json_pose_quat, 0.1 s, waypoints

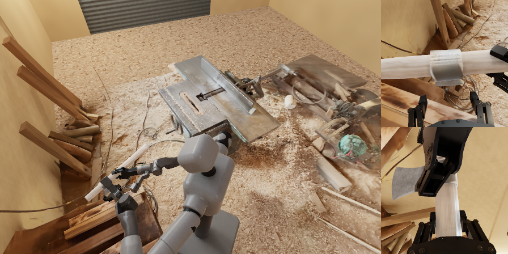R 521 135 195, 85 51 -13, 18 -4 98, 38. L 495 223 172, 77 -20 -60, -25 -97 0, 71. Camera -120 484 1327, 26 -59 -77, -91 -41 0
{"right": {"position": [0.521, 0.135, 0.195], "rotation": [0.289, 0.411, 0.631, 0.592], "gripper": 0.038}, "left": {"position": [0.495, 0.223, 0.172], "rotation": [0.056, 0.887, -0.113, 0.444], "gripper": 0.071}}

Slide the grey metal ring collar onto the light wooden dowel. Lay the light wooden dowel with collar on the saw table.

{"right": {"position": [0.522, 0.134, 0.194], "rotation": [0.290, 0.413, 0.625, 0.595], "gripper": 0.000}, "left": {"position": [0.492, 0.223, 0.170], "rotation": [0.056, 0.889, -0.113, 0.439], "gripper": 0.072}}
